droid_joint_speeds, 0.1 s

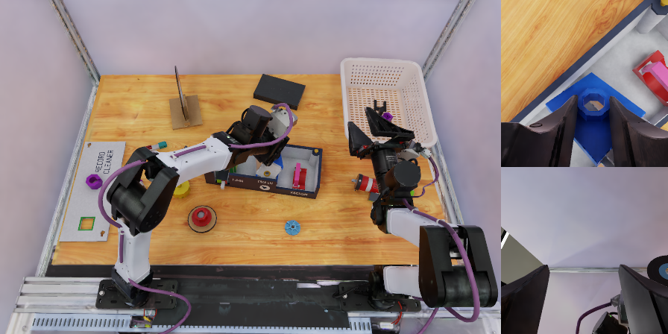R joints 1 74 18 67 -5 107, 370 -252 270, 98 10 18, 14 30 -94, 71. L joints -40 112 77 -4 8 8, 386 -46 100, 49 -60 -64, -78 -63 -1, 32. Camera -171 17 974, 50 1 -87, 1 -100 0

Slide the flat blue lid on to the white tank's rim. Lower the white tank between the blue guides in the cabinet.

[0.00, 0.00, 0.00, 0.00, 0.00, 0.00, 0.16, -0.05, 0.46, 0.91, -0.98, -0.13, 0.01, 1.00]
